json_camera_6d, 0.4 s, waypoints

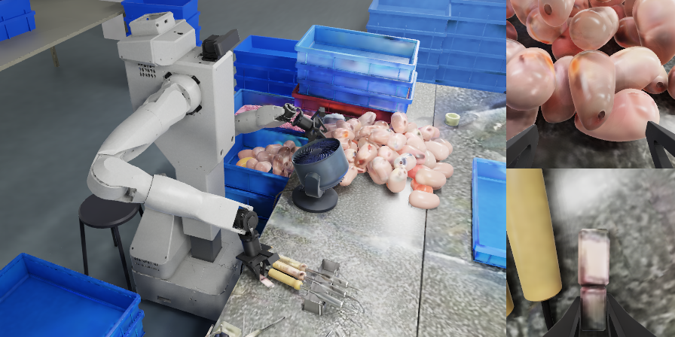R 21 355 1520, 23 92 33, -73 39 -57, 21. L 327 -149 2068, 85 47 25, -10 59 -80, 89. Camera 1166, 0 -83 -56
{"right": {"position": [0.021, 0.355, 1.520], "rotation": [0.644, 0.106, -0.758, -0.729, 0.386, -0.565], "gripper": 0.021}, "left": {"position": [0.327, -0.149, 2.068], "rotation": [0.525, -0.651, -0.548, -0.096, 0.595, -0.798], "gripper": 0.089}}

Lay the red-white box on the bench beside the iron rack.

{"right": {"position": [0.023, 0.301, 1.479], "rotation": [0.649, 0.095, -0.755, -0.721, 0.392, -0.571], "gripper": 0.012}, "left": {"position": [0.328, -0.149, 2.069], "rotation": [0.525, -0.652, -0.548, -0.095, 0.594, -0.799], "gripper": 0.090}}
